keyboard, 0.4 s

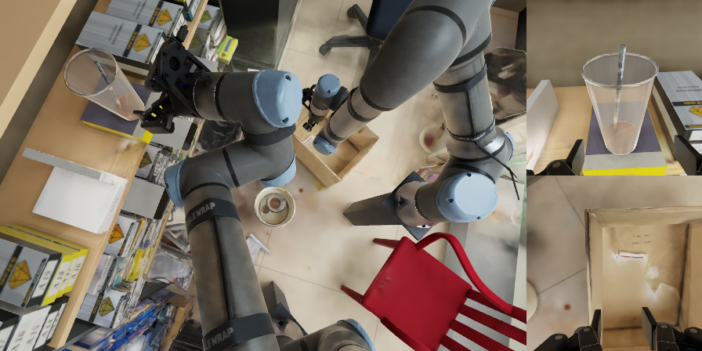R 220 1039 444, 3 100 -3, 71 -1 71, 45. L -235 456 262, -85 44 28, 31 0 95, 87. Camera 1410, 0 98 21, 100 0 0

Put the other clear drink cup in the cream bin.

R> s1
